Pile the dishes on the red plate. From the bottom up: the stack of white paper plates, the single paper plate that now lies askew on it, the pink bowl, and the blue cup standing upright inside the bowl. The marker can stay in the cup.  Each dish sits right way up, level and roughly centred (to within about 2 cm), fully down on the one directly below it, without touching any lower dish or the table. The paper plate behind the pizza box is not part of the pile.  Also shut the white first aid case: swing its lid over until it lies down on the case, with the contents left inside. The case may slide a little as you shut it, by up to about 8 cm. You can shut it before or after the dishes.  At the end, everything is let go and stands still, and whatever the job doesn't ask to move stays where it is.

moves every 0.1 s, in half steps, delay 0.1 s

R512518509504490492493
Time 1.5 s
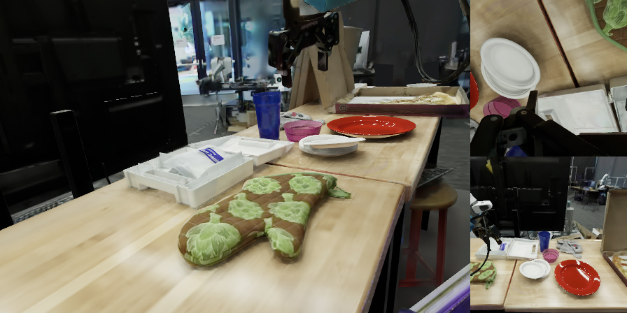C518 R532516401509595531415523452088e624434312

R522538518506478482493
R531554526510468474487
R535564531513462472493
R534566534515460470487
R534566534515458470493
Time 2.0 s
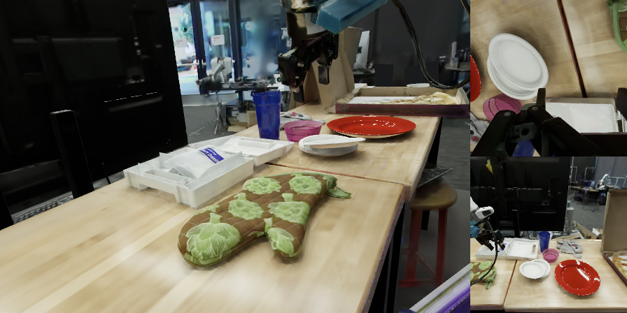C518 R537523404515592536425534443073e623433313

R536564536515458470488
R537562537514458469493
R538560539515460468487
R538560539515460468493
R534556537513462472488
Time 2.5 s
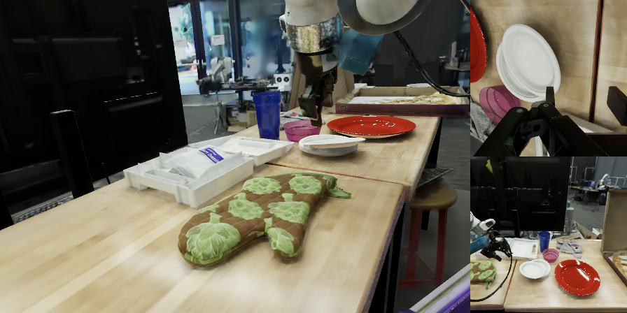C518 R543535409523585547449552431055e620432315

R530550535511464476493
R526542530510470480494
R516526523506478485500
R513520520506482488493
R509516518506482488493
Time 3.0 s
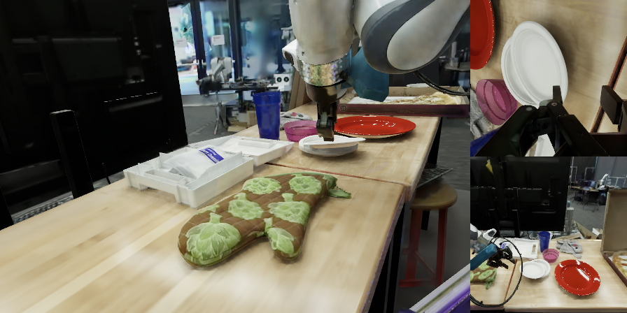C518 R548544413525579556469561427045e616431317

R510516520507484489495
R509516518505484491500
R509516518505486491500
R508516517504486492500
R508516517504488492500
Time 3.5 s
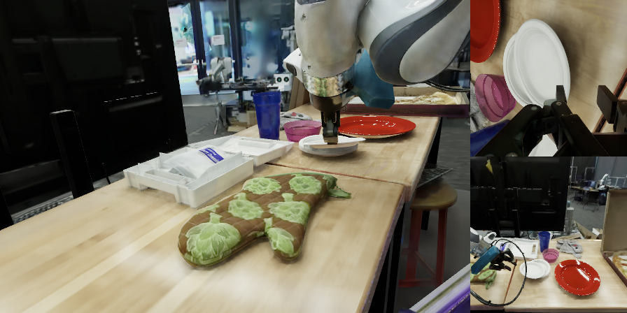C518 R550547415525576560479565427039e614431317

R506512513503490495500
R503506510503494498500
R500502510e497498505
R499500508e498498504
R499500508
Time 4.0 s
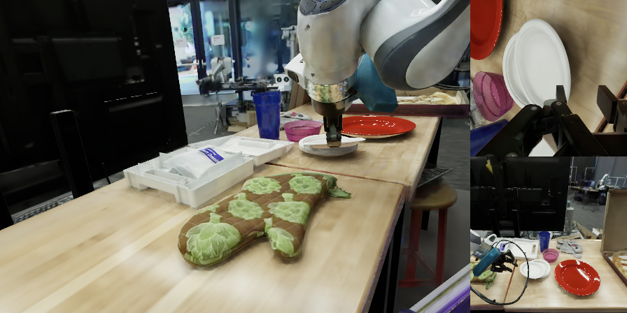C518 R551549415525575561484566427039e612431318

R499500508
R499500506
R501500504
R501502504
hold
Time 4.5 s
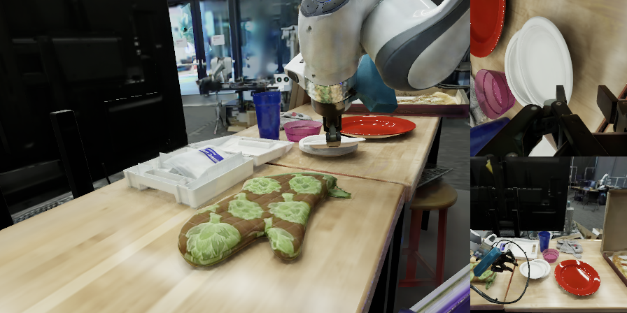C518 R551549416525574563484567427039e612431319

hold
hold
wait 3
R509516518
R514530534502498499500
R519540541502500496500
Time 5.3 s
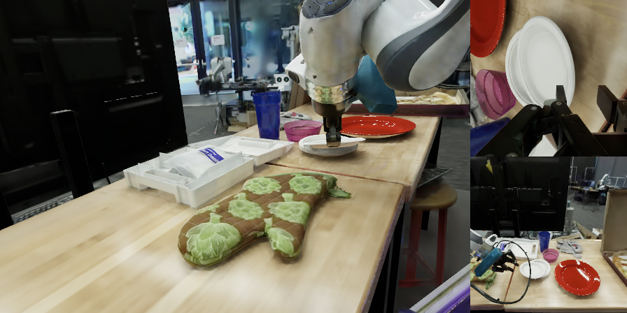C518 R551549418524574563484567428039e611430320

R517546538
R507542528
R497532522
R492522522498500501492
R488516520501500502492
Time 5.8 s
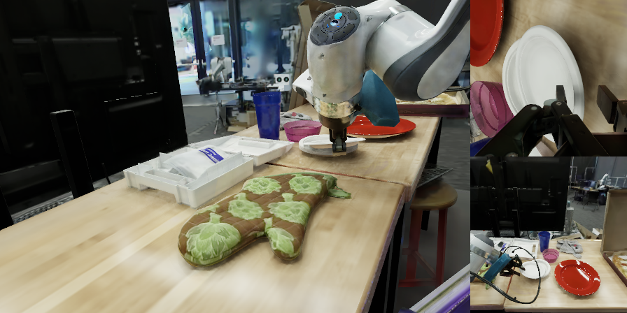C518 R556556423526573563485568428039e606429327

R489512519501500502494
R488508514
R487506513
R487504513
R487502513
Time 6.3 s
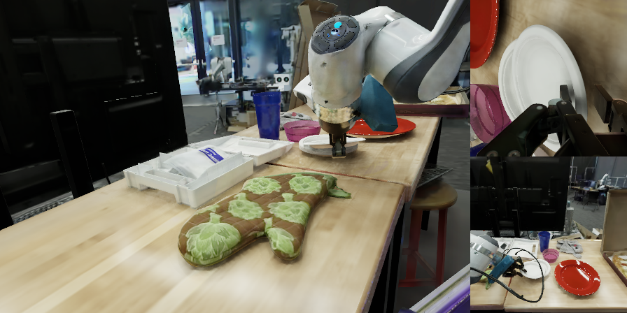C518 R557560426525574563485567428031e603429332

R487500510
R486498508
R487496506
R487494506502498499470
R488494504502498499470
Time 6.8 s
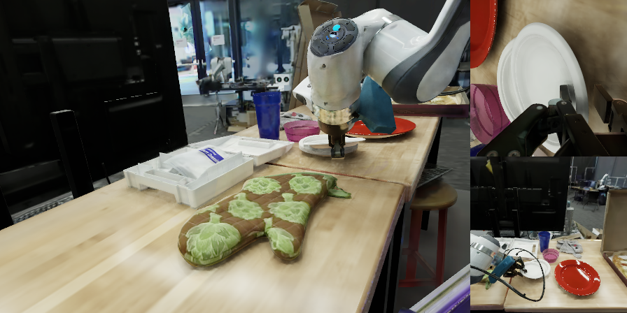C518 R557561427525574563485567427030e603429334

R494494502502500499472
R498494501502500499483
R502502496499500498490
R505508491496500498492
R505508491496500498492
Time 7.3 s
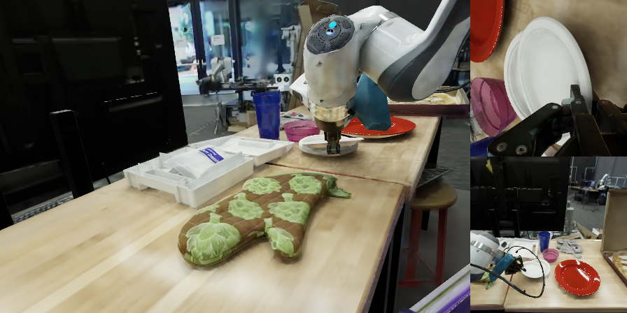C518 R555559428524572564485568429009e602429334

R505508491496500498492
R505508491
R505508491
R505508491
R505508491
R505508491
R504508492
R504484492504502505492
R504462492509504508492
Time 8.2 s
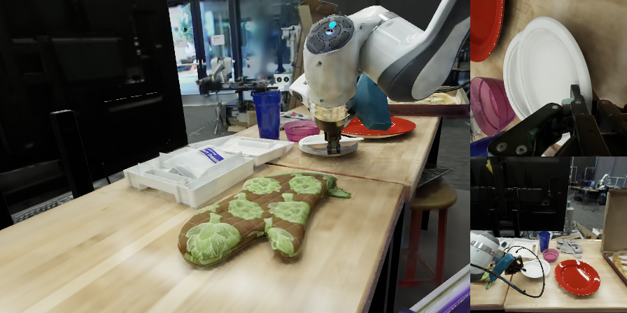C518 R555559428524573564485568428009e603429333

R502446506513504510492
R500432523519502511492
R500436536517500509492
R498448540515500509492
R498462537511500507492
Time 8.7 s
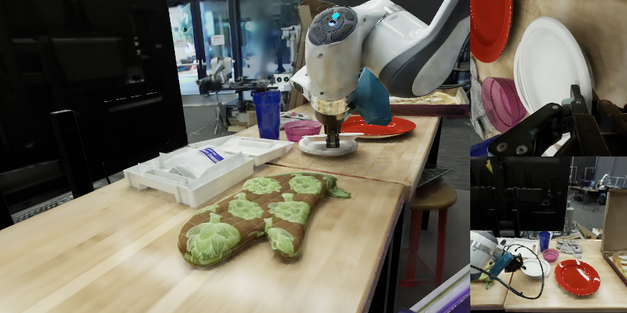C518 R555554429523571566481570431008e604429329

R497468538509498505492
R495470542510498503492
R492470545510498503492
R489472544508498504492
R487476538508498504492
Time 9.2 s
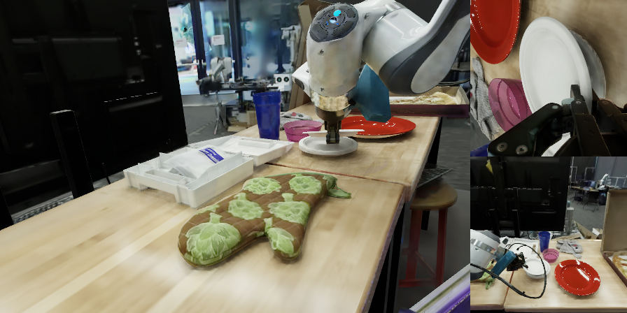C518 R556553432523571567480571432008e603429329

R488478533508498504492
R489478529508498504492
R490476526508498504492
R490476526508498504492
R490474526508498504492
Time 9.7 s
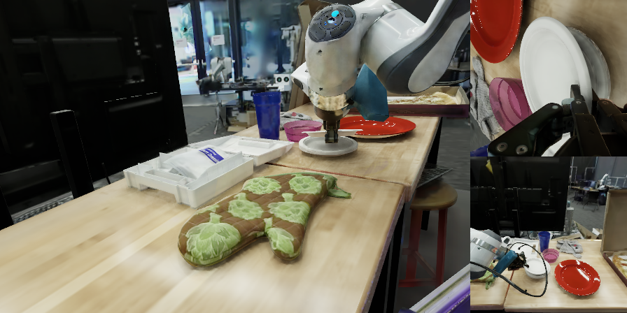C518 R555553433523571567481571432008e603429330

R492478522508500504492
R494486515505500503492
R498492507
hold
hold
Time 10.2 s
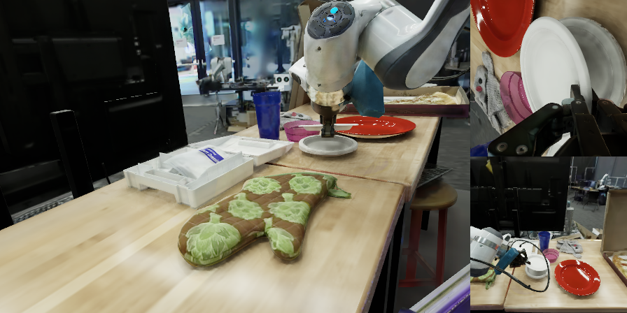C518 R554550436522569569480573434008e603429331

hold
hold
R503512500
R504522505
R505534506500500503493
